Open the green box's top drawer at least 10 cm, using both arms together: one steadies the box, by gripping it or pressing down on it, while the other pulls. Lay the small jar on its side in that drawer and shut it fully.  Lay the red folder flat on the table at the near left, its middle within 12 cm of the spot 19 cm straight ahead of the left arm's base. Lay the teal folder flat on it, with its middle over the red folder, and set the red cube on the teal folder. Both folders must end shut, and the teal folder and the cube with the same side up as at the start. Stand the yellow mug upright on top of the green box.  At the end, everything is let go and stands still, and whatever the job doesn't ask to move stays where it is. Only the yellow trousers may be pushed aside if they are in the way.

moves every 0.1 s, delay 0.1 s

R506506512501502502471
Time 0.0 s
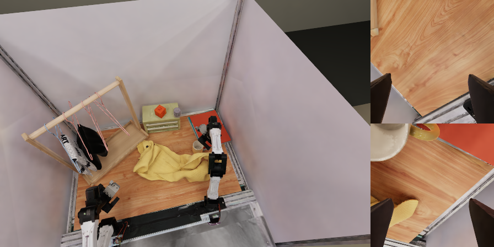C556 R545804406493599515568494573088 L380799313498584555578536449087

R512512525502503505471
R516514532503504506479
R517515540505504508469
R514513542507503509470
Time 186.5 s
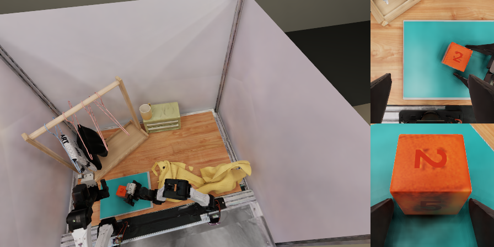C556 R403827326405525520520500598087 L381766320483564575597499523087

R537420504500502507500
R521425507501503510500
R519434515500504508500
R520449522500505504500
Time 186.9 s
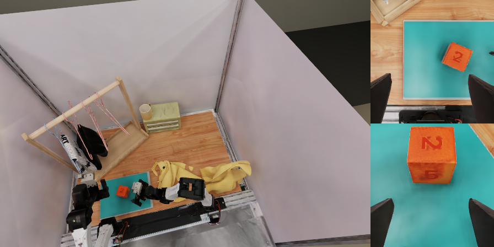C556 R415814324406529518519500598087 L381766320483564575597499523087

R528458527499506500500
R522457525500506503500
R517455522500505505500
R514461518500504505500
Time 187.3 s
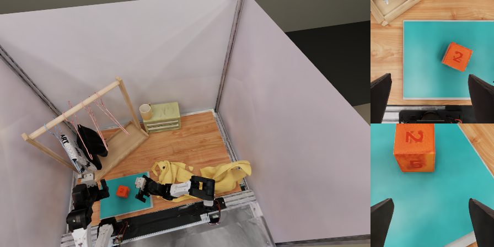C556 R423808329409537521523500597087 L381766320483564575597499523087

R513464517500503504500
R510461517501503506500
R507460517501503508500
R502459515502503509500
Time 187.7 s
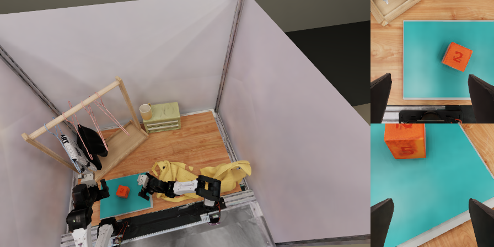C556 R429808332413544521524501597087 L381766320483564575597499523087

R500458514503503510500
R498457514503503511500
R496454515503503513500
R495452516503503513500
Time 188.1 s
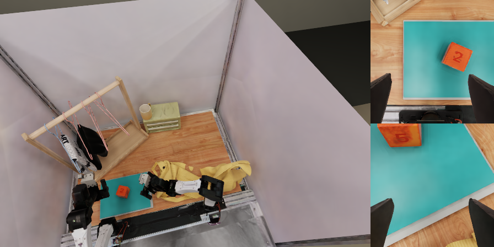C556 R433808333415549521524501597087 L381766320483564575597499523087

R492452515504503514500
R490452513504503515500
R487452512505503516500
R485451512505503517500
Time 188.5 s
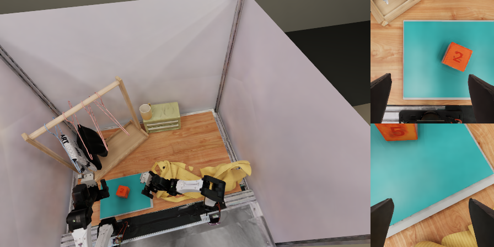C556 R435808333417552521525501597087 L381766320483564575597499523087

R485451512505503517500
R485451512505503517500
R485454511505502516500
R487463509504502514500
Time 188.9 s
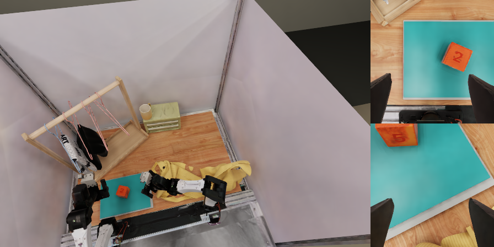C556 R435804334415548522525501597087 L381766320483564575597499523087

R490478506503501510500
R494490504501501505500
R497497502
R499500502
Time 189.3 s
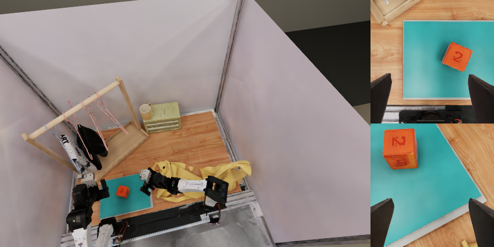C556 R432796336411538524526501597087 L381766320483564575597499523087

hold
R500503500
R500503500
R500503500
R500503500
R500503500
R500503500
R500503500
R500503500
R500503500
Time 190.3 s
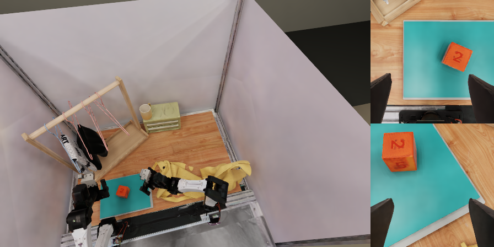C556 R431796336411537524527501596087 L381766320483564575597499523087

R500502500
hold
hold
hold
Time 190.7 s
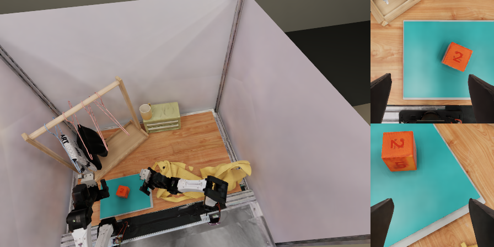C556 R431796336411538524527501596087 L381766320483564575597499523087

hold
hold
hold
hold
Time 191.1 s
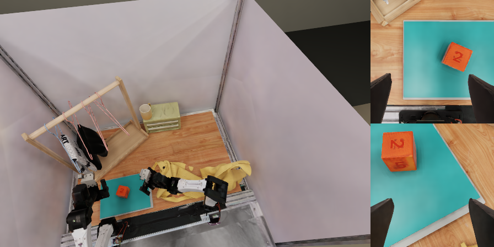C556 R431796336411538524527501596087 L381766320483564575597499523087

hold
hold
hold
hold
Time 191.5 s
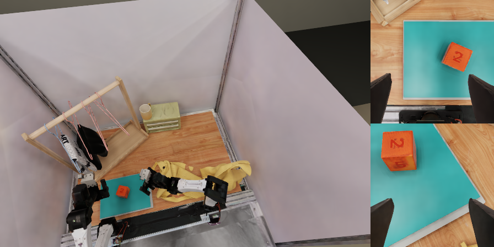C556 R431796336411538524527501596087 L381766320483564575597499523087

hold
hold
hold
hold
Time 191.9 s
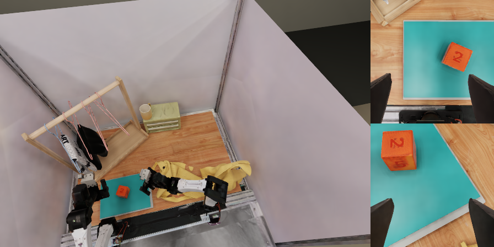C556 R431796336411538524527501596087 L381766320483564575597499523087

done
